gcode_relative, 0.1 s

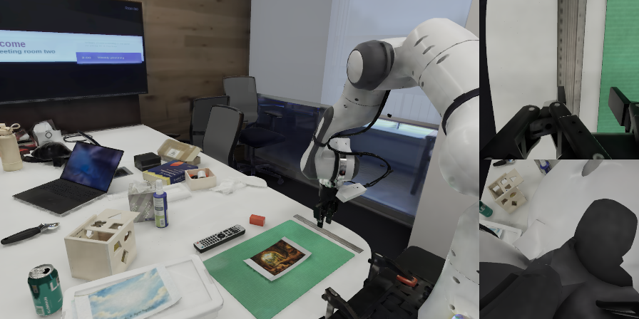R 507 -344 47, 0 1 -100, 4 100 1, 48. Camera -35 570 662, 71 -62 -34, -65 -76 2

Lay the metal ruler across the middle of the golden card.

G91 G1 X0.1 Y-2.3 Z-1.2 A-0.2 B0.3 C-0.2 S48.7
